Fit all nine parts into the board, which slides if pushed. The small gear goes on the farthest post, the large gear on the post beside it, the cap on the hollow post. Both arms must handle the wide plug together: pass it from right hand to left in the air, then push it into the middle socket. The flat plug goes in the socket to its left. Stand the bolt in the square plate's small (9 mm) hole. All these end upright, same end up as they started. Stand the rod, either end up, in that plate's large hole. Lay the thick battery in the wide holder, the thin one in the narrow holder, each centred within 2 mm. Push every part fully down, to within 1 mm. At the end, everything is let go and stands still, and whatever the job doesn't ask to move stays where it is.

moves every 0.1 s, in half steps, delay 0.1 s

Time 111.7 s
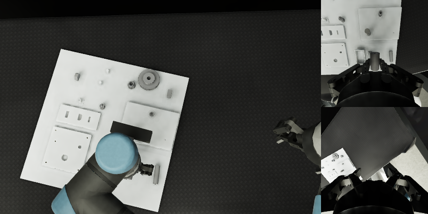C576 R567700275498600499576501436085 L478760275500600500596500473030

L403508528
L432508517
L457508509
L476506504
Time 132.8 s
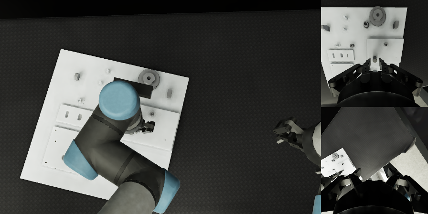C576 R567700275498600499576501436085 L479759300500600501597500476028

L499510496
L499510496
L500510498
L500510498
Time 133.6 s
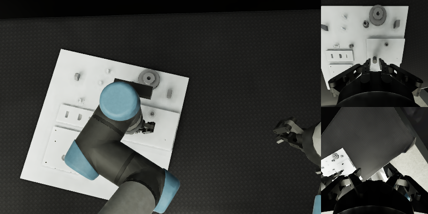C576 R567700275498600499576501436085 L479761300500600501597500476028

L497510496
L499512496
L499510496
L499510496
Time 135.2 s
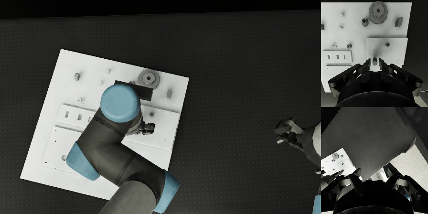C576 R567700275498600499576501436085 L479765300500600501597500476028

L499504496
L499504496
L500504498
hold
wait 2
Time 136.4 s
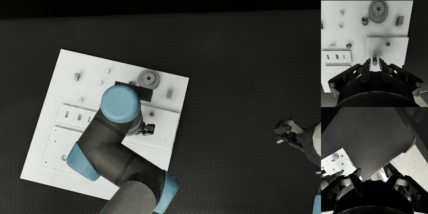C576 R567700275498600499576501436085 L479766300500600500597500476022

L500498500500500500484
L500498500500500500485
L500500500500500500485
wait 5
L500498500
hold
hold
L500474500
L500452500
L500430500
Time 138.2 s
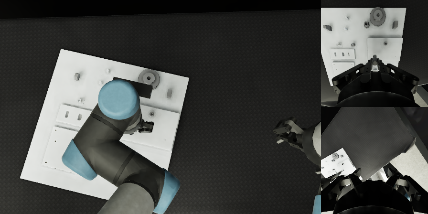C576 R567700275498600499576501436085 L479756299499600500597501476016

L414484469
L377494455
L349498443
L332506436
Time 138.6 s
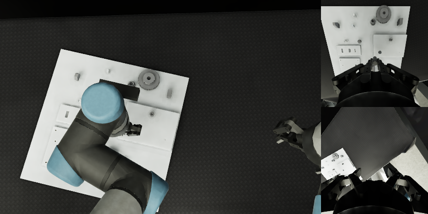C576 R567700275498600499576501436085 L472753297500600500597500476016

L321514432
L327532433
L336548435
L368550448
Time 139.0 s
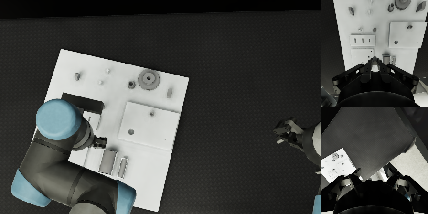C576 R567700275498600499576501436085 L449755289499600500597501476016

L398546458
L435532472
L461522482
L478512489
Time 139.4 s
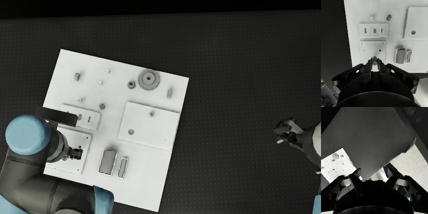C576 R567700275498600499576501436085 L436760284500600500597501476015

L489508494
L493506497
L498504498
L498504498
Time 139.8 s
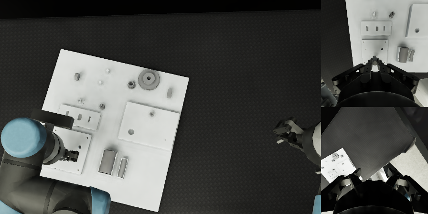C576 R567700275498600499576501436085 L434761283500600500597501476015

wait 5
L502502500
L502504498
L502506498
L500506498
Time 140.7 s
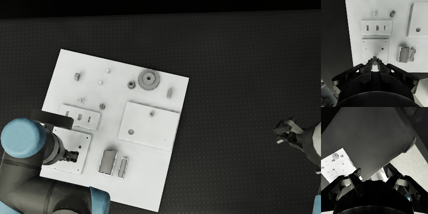C576 R567700275498600499576501436085 L434761283500600500597500476015

L500506498
L500506500
L500506500
L500506500
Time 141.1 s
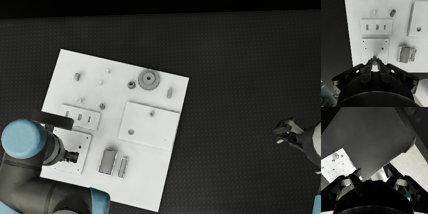C576 R567700275498600499576501436085 L434762282500600500597500476015

L500506500
L500506500
L500504500
L500504500
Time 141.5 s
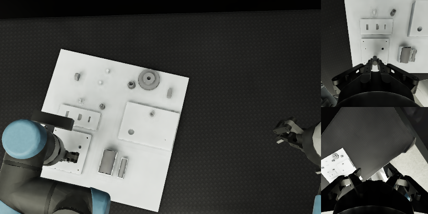C576 R567700275498600499576501436085 L434763282500600500597500476015

hold
L500504500
L500504500
L500504500
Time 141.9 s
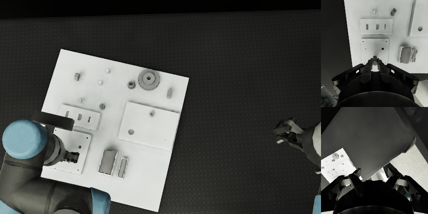C576 R567700275498600499576501436085 L434763282500600500597500476015

L500506500
L500506500
L500506500
L500508500
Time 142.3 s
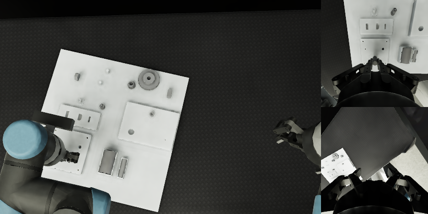C576 R567700275498600499576501436085 L434764282500600500597500476015

L500508500
L500508500
L500508500
L500506500
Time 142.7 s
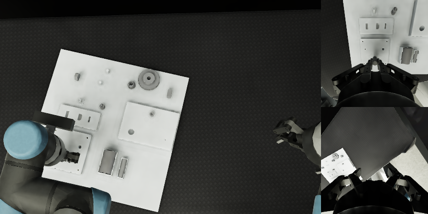C576 R567700275498600499576501436085 L434765282500600500597500476015

L500504500
hold
hold
hold
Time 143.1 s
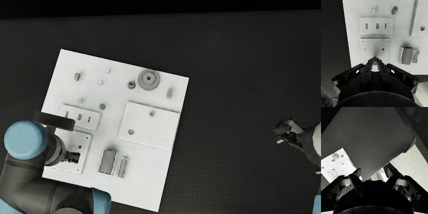C576 R567700275498600499576501436085 L434766283500600500597500476015

hold
L500502500
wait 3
L500502500500500500514
L500502498500500500508
L500502498500500500508
L500502498500500500508
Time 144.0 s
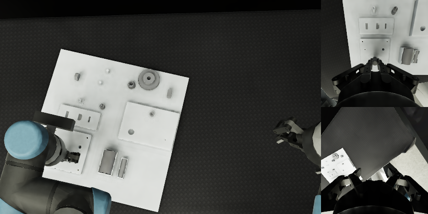C576 R567700275498600499576501436085 L434766283500600500597500476015

hold
hold
hold
hold
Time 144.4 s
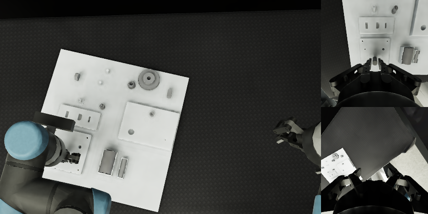C576 R567700275498600499576501436085 L434766282500600500597500476024

L500480502
L500460502
L500442502
L500428502
L511440508
L525456514
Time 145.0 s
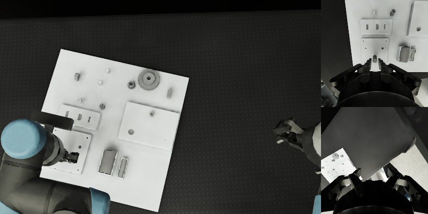C576 R567700275498600499576501436085 L434761282500600500597500476024

L560472531
L591484546
L630490564
L658494578
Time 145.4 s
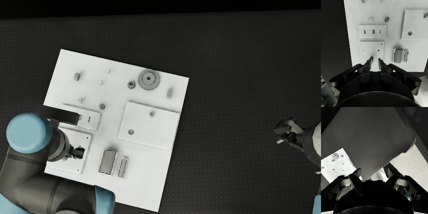C576 R567700275498600499576501436085 L439757285500600500597500476024

L678496587
L689496591
L695498592
L697498594
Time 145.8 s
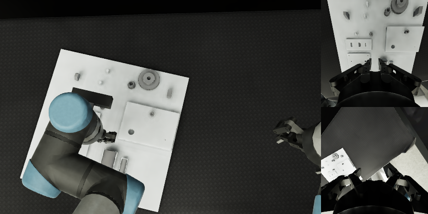C576 R567700275498600499576501436085 L459757295500600500597500476024

L687504589
L675510583
L640526566
L610542551
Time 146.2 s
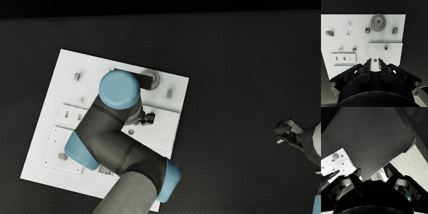C576 R567700275498600499576501436085 L479757304500600500597500476024

L572542533
L544540521
L524526512
L511516508
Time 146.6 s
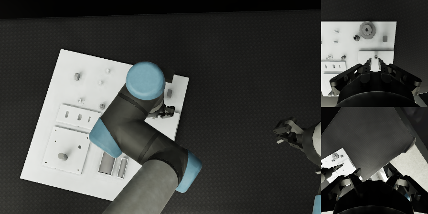C576 R567700275498600499576501436085 L492762310500600500597500476024

L507506505
L503502506
L503500504
L503498504
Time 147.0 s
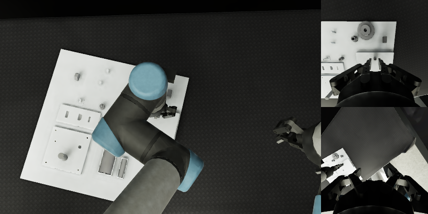C576 R567700275498600499576501436085 L493764311500600500597500476024

L503498504
L503498504
hold
hold
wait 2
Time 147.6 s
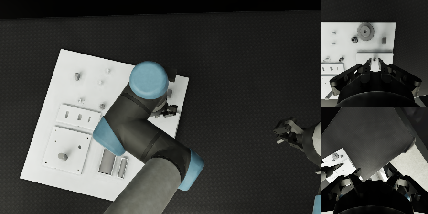C576 R567700275498600499576501436085 L493764311500600500597500476024

hold
L498502498
L498504498
L498506498
L498508498
L498510498
L498508498
L498508498
L498508498
L498510498
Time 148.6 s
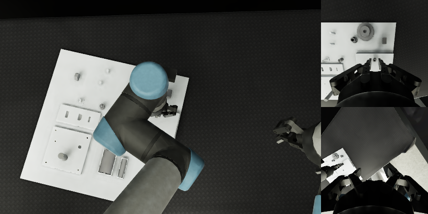C576 R567700275498600499576501436085 L493764311500600500597500476024

L498510498
L498510498
L498510498
L498510498
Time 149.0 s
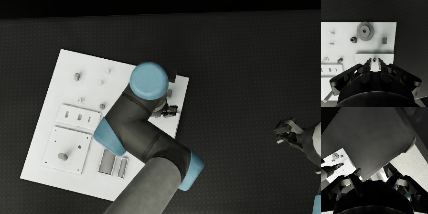C576 R567700275498600499576501436085 L493765311500600500597500476024

L498510498
L498512498
L498512498
L498512498
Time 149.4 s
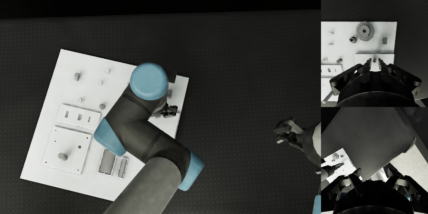C576 R567700275498600499576501436085 L493766311500600500597500476024

L498510498
L498510498
L498510498
L498508498
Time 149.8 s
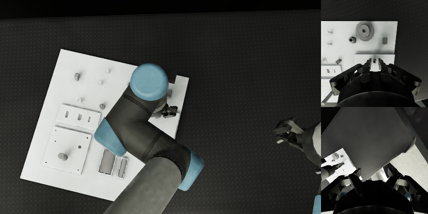C576 R567700275498600499576501436085 L493767311500600500597500476024

L497506496
L497506496
L497504496
L498504498
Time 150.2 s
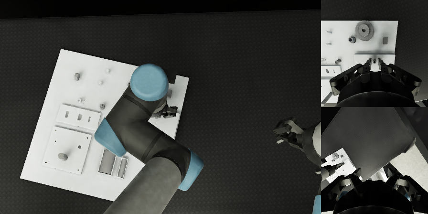C576 R567700275498600499576501436085 L493768311500600500597500476024

hold
hold
hold
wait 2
L500498500500500498477
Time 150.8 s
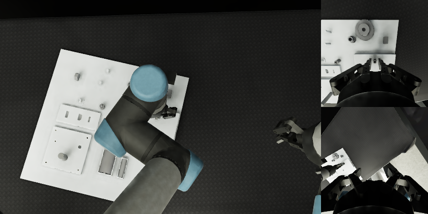C576 R567700275498600499576501436085 L493768311500600500597500476024

L500498500500500498477
L500498500500500500477
hold
L500498500500500500489
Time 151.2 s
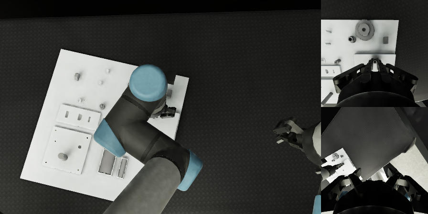C576 R567700275498600499576501436085 L493768311500600500597500476012

L500498500500500500488
L500480500500500500488
L500464500
L500446500
L500434500
L489444496
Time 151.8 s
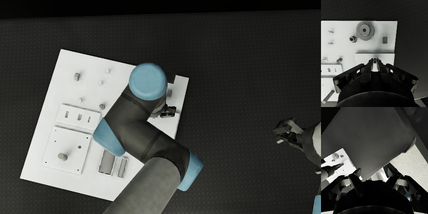C576 R567700275498600499576501436085 L493765311500600500597500476012

L476460492
L442474477
L409486462
L367492444
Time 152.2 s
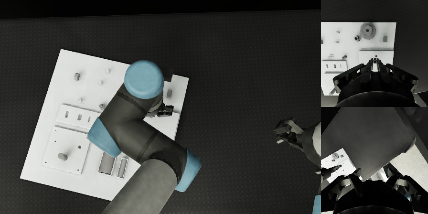C576 R567700275498600499576501436085 L490760310500600500597500476012

L337496431
L317500422
L306506416
L315516418
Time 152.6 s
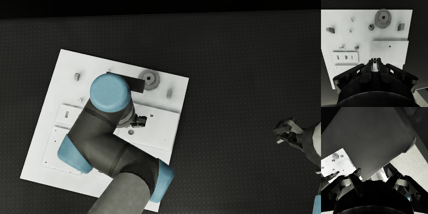C576 R567700275498600499576501436085 L472760302500600500597500476012

L324528423
L358528438
L391526451
L430518467
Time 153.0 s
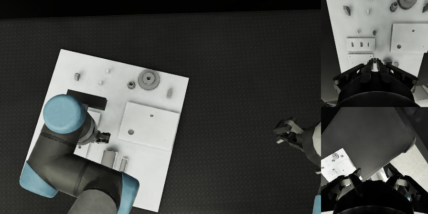C576 R567700275498600499576501436085 L451762293500600500597500476012

L458510480
L478504491
L489500496
L496500499
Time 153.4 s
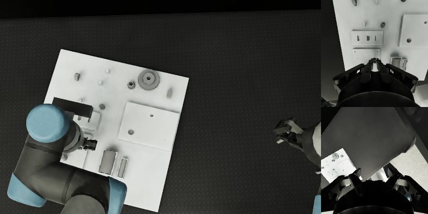C576 R567700275498600499576501436085 L444764290500600500597500476012

hold
hold
hold
hold
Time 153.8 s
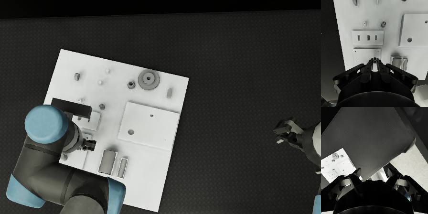C576 R567700275498600499576501436085 L444764290500600500597500476012

hold
L500502500
L500504498496500501490
L500506498
L500508498
L500508498
L500508500
L500508500
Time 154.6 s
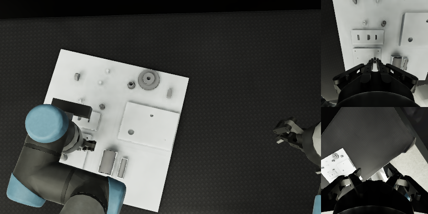C576 R567700275498600499576501436085 L443765289500600499597500476012

L500508500
L500506500
L500506500
L500506500
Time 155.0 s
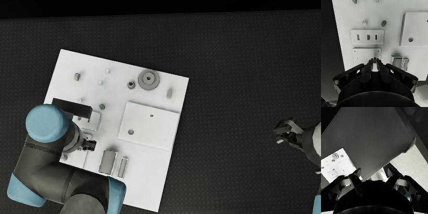C576 R567700275498600499576501436085 L443765289500600499597500476012

L502506500
L502506500
L500506500
L500506500
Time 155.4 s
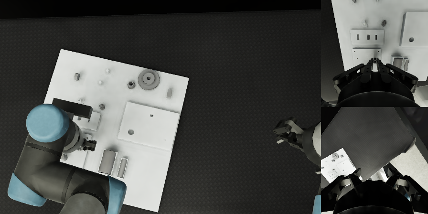C576 R567700275498600499576501436085 L443766290500600499597500476012

L500506500
L500506500
L500506500
L500506500
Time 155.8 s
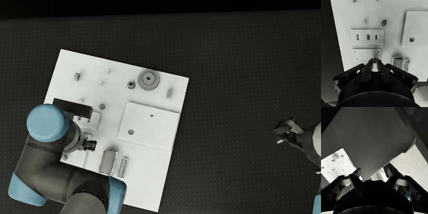C576 R567700275498600499576501436085 L444767290500600499597500476012

L500506500
L500508500
L500508500
L500508498
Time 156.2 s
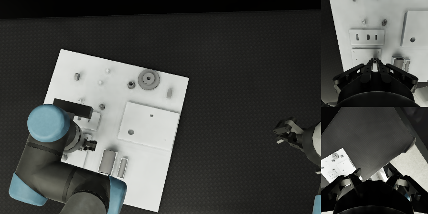C576 R567700275498600499576501436085 L444767290500600499597500476012

L500506498
L500506498
L500506500
L500506500
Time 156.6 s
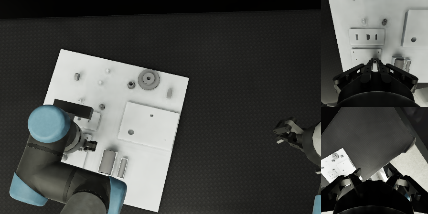C576 R567700275498600499576501436085 L444768290500600499597500476012

hold
hold
hold
L500500500
